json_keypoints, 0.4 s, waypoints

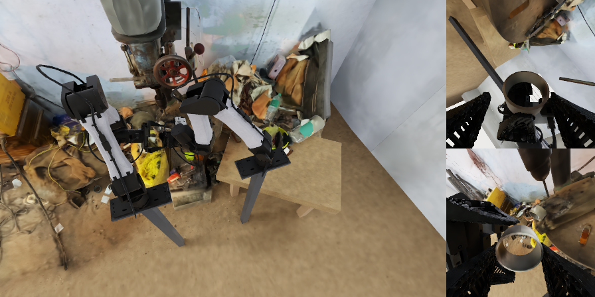R 286 96 451, 77 50 -40, 24 -80 -56, 62. L 282 115 453, -2 -91 -42, 72 -30 63, 93. Camera -341 49 1240, 51 -18 -84, -33 -94 0
{"right": {"points": [193.6, 35.1, 499.0, 275.9, 128.4, 474.1, 295.3, 62.8, 428.3]}, "left": {"points": [284.1, 223.5, 503.5, 322.9, 97.5, 488.6, 241.7, 131.8, 417.4]}}

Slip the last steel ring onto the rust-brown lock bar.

{"right": {"points": [194.3, 34.1, 498.2, 281.6, 110.7, 461.5, 291.0, 77.5, 438.2]}, "left": {"points": [290.9, 211.9, 497.9, 333.2, 86.5, 487.2, 253.6, 117.8, 411.9]}}
